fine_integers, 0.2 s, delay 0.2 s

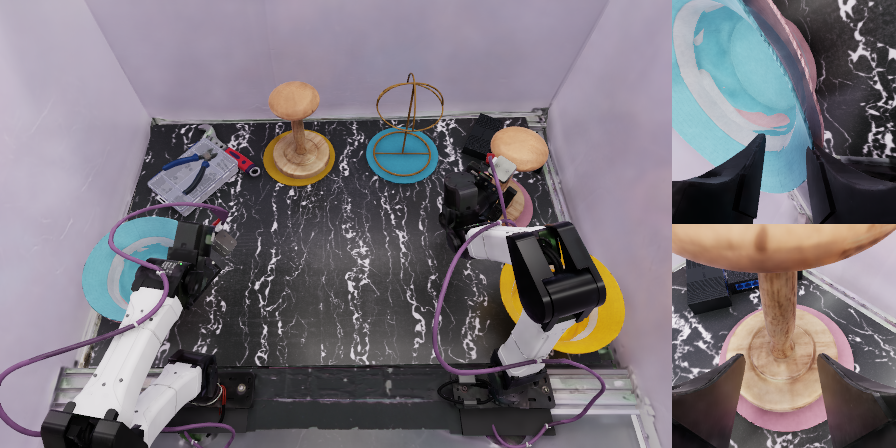R 424 -331 113, 69 -70 -19, -71 -70 -1, 64. L 180 362 126, 42 35 -83, -44 -72 -53, 31. Camera -156 16 958, 50 2 -86, 0 -100 -2
42359,-33083,11300,19440,-8157,16090,6385,18024,36222,12602,-25016,7753,-4249,3104

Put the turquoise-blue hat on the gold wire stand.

41762,-32524,11356,19438,-8394,15764,6372,18820,36045,12514,-24978,7944,-5335,3046
